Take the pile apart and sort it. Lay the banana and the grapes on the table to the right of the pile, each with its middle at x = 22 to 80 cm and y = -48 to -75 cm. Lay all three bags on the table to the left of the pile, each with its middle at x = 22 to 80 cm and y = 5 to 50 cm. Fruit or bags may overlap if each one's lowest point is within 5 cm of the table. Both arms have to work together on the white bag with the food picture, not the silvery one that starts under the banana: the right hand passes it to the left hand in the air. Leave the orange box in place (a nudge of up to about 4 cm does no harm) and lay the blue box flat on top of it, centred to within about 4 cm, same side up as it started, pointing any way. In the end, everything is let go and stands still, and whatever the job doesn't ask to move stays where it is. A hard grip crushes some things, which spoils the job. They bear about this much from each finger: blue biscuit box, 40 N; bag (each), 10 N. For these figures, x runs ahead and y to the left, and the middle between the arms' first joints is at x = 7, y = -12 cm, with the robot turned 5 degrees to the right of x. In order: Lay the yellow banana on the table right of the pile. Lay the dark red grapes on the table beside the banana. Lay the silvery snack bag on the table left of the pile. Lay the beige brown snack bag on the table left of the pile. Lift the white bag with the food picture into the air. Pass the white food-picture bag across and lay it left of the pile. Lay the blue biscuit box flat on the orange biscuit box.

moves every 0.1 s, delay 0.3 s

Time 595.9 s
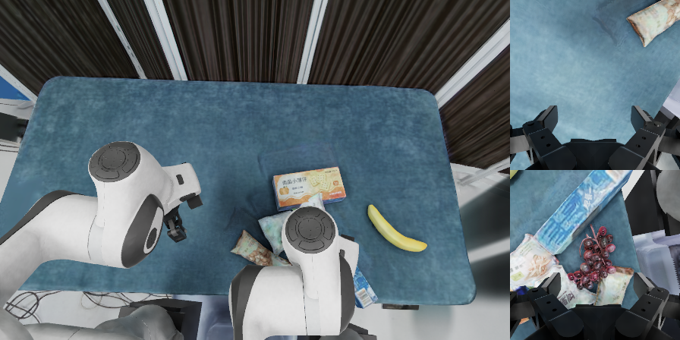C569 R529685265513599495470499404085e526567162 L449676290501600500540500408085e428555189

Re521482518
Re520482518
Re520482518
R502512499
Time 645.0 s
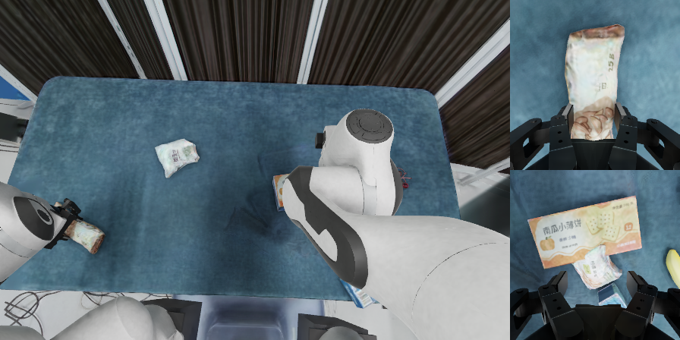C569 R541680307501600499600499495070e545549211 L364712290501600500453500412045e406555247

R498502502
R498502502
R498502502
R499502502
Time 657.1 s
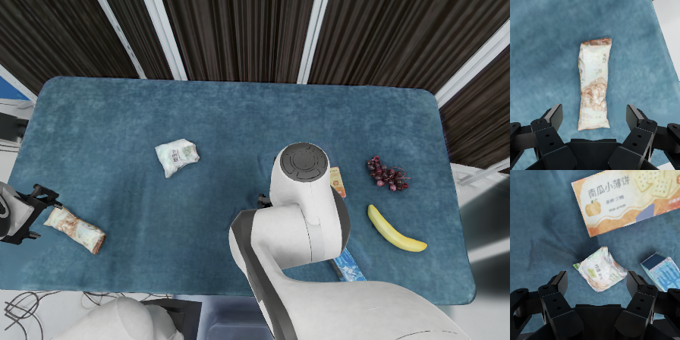C569 R516681292501600499599499485070e539550200 L364685290501600500453500412074e424549221

R500502500
R500502500
R500502500
R500502500
R500502500
R500502500
R500513499499498501500
R500524499499496501500
R500540500500494501500
R501553500500493500500
R502556499500492499500
R502554499500493499500
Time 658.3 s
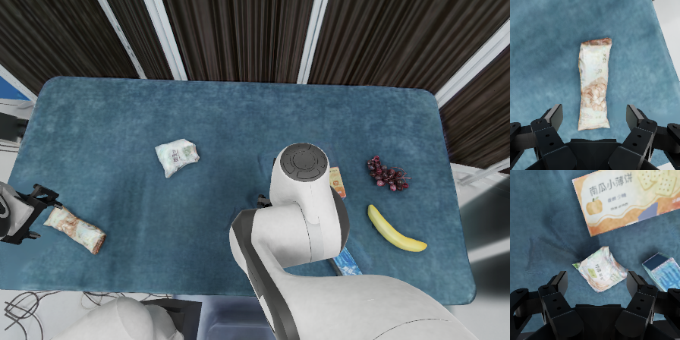C569 R515683292500600498599500486070e539550203 L365685290501600500453500412074e424549221

R499545500500496500500
R498536500
R497528500
R497523502
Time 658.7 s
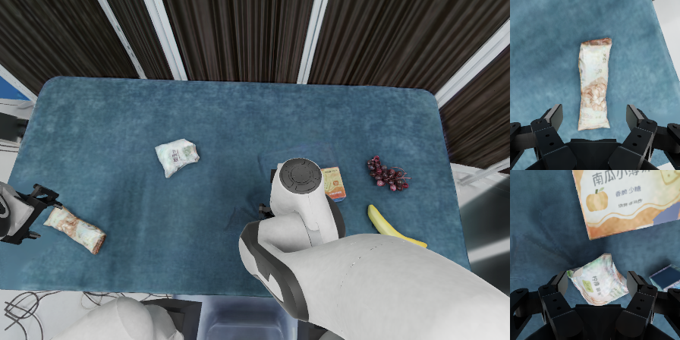C569 R516698292501600498600499494070e541550219 L365685290501600500453500412074e424549221

R498518504
R498516505
R497511505
R495507504
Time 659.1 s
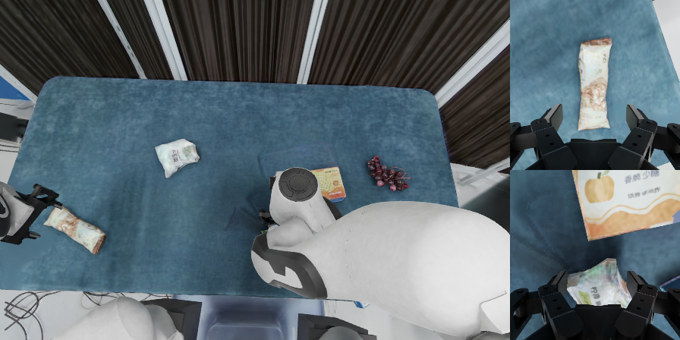C569 R516707291500600497600500496070e545553232 L365685290501600500453500412074e424549221

R494503503
R494501503
R495500503
R496500503
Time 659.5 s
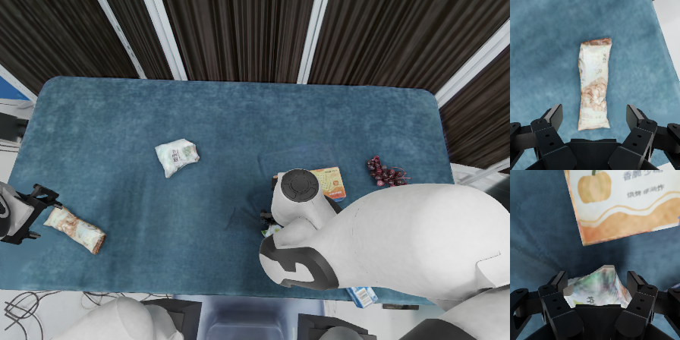C569 R517710291500600497600500495070e547554237 L365685290501600500453500412074e424549221

R496500502
R497500501
hold
hold
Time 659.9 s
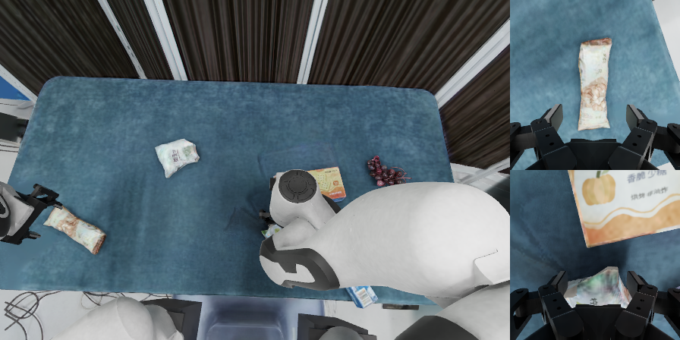C569 R516710292500600498600500495070e547554238 L365685290501600500453500412074e424549221

hold
hold
R501501500500500500460
R500500500500500500460
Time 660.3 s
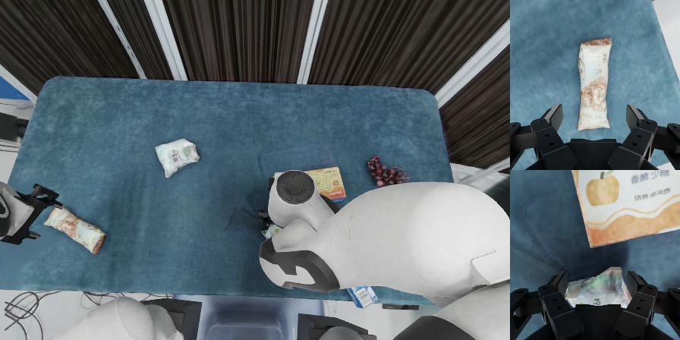C569 R516710292500600498600500495070e547555238 L365685290501600500453500412074e424549221

R500500500500500500460
R500500500500500500474
R500500500500500500490
hold
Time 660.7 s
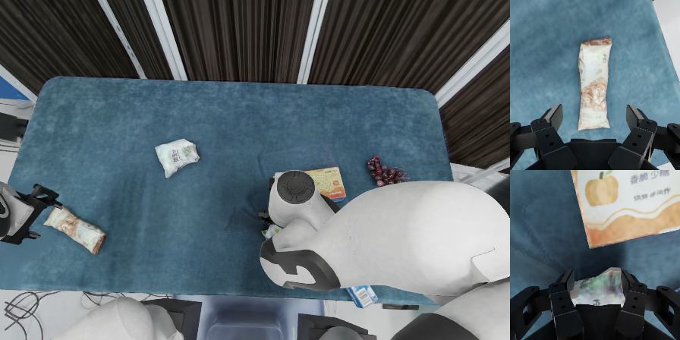C569 R516710292500600498600500495047e547555238 L365685290501600500453500412074e424549221

hold
hold
hold
hold
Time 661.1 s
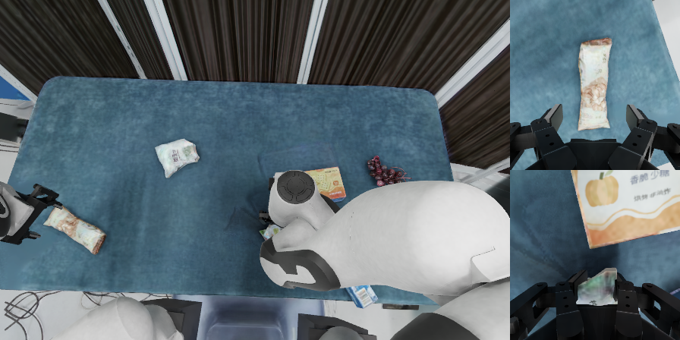C569 R516710292500600498600500495029e547555238 L365685290501600500453500412074e424549221

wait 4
R500489499
R500479500
R501463500
R506449500
R510446500502498497500
R512448499503498496500
R510462496502498497500
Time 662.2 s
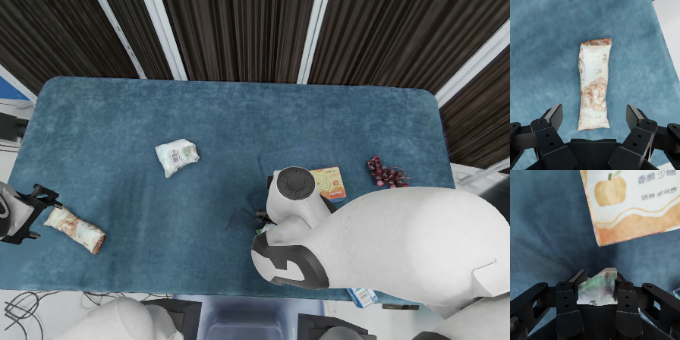C569 R513707292497600496600503493029e546553234 L365685290501600500453500412074e424549221

R507477493
R505489492
R505496491
R505498490
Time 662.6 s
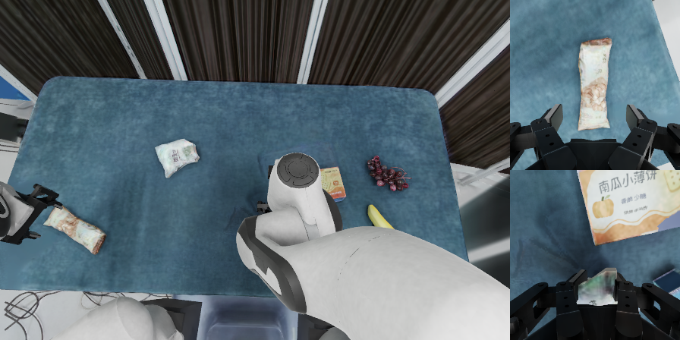C569 R514695294500600498600500494029e541550219 L365685290501600500453500412074e424549221

R504497491
R504497492
R503495495
R503495497
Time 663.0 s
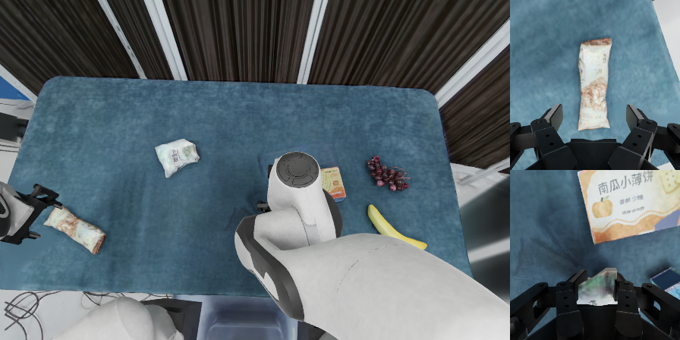C569 R515694294500600498600500494029e540550216 L365685290501600500453500412074e424549221

R501496499
R500498499
hold
hold
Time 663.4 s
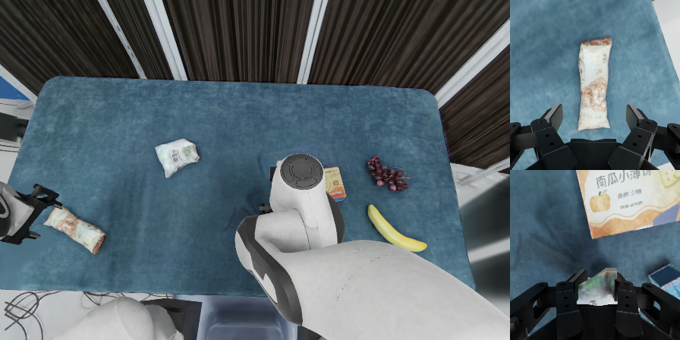C569 R516693292500600497600500495029e540550214 L365685290501600500453500412074e424549221

R499502500
R499502501
R499501501
R499501501
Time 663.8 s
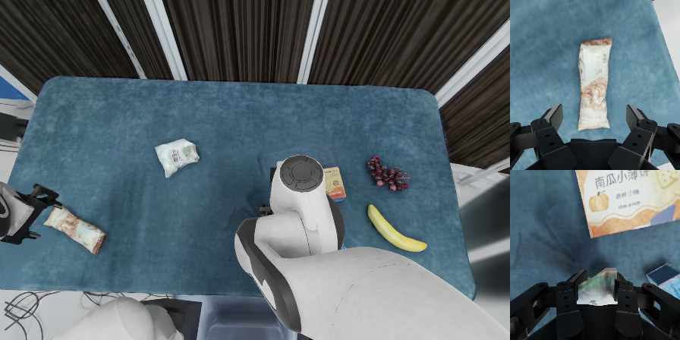C569 R516692292500600498600499495029e539549212 L365685290501600500453500412074e424549221

R499501501
R499501501
R499501501
R491498504494517504500 L510497502497493499500
R483493507487533507500 L521493505493486497500
R476489511482546510500 L537486517487472493506
R472486518480552513500 L548479529482462491506
R471488521478555514500 L558475539479454489505
R473490521477557514500 L564475544476450489500
R473491520476557514500 L568478543475449488500
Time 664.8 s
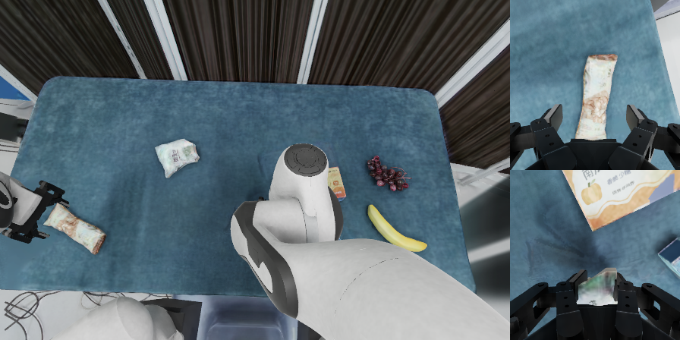C569 R512690291492599489594504465029e540550213 L372683291508599492468494405077e425549223

R474491519476557513500 L569482539474449487500
R474490519475557513500 L571484532474449487500
R475489519475557512500 L572484526473450488500
R476489518475556512500 L573483519473450488500
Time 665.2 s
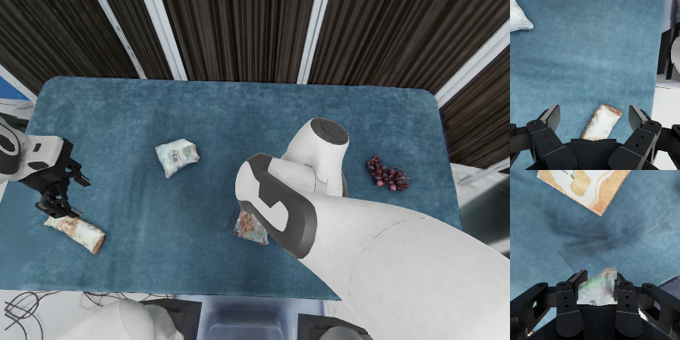C569 R503685295467592480559504419029e542550219 L394674302528593478514474405080e425549228

R477488518476556512500 L575481513473450488500
R479489517476554512500 L576479506472449488500
R482490515477552511500 L577479498472448489500
R491496508483536506500 L575482488474452490500
